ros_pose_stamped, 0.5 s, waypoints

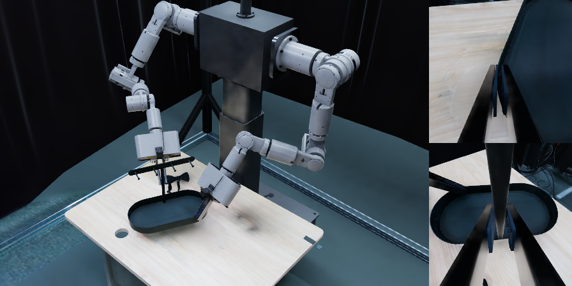R 459 2 162, 46 63 -62, 81 -59 0, 11. L 443 167 80, 65 -12 -75, -18 -98 0, 3. Base. Camera 1366 1062 1276, -62 -55 -56, -66 75 0
right_pose: {position: {x: 0.4588, y: 0.0025, z: 0.1622}, orientation: {x: -0.804, y: -0.407, z: -0.386, w: 0.197}}
right_gripper: {position: 0.0113}
left_pose: {position: {x: 0.4429, y: 0.1666, z: 0.0796}, orientation: {x: 0.931, y: -0.086, z: 0.354, w: 0.033}}
left_gripper: {position: 0.0034}
base: {forward: 0.0000, left: 0.0000, turn_left: 0.000}

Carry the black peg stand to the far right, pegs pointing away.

right_pose: {position: {x: 0.4451, y: -0.0445, z: 0.1600}, orientation: {x: -0.882, y: -0.188, z: -0.423, w: 0.090}}
right_gripper: {position: 0.0000}
left_pose: {position: {x: 0.5139, y: 0.1061, z: 0.0781}, orientation: {x: 0.876, y: -0.324, z: 0.335, w: 0.121}}
left_gripper: {position: 0.0000}
